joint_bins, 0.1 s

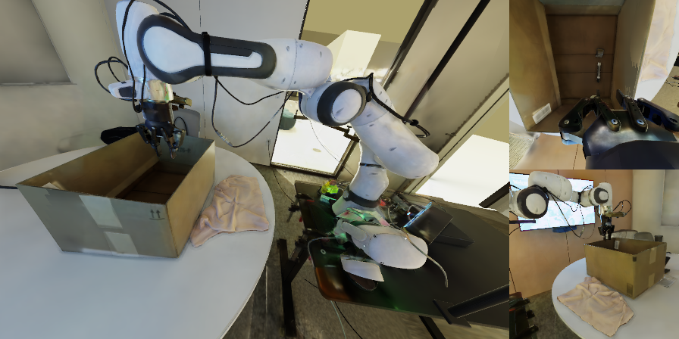R joints 8 54 6 -41 -4 96 -84, 773 142 306, 1 1 -100, -100 -9 -1, 42. Camera 454 536 553, 4 -85 -53, -98 -13 14

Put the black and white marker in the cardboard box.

128 128 128 127 128 128 128 124
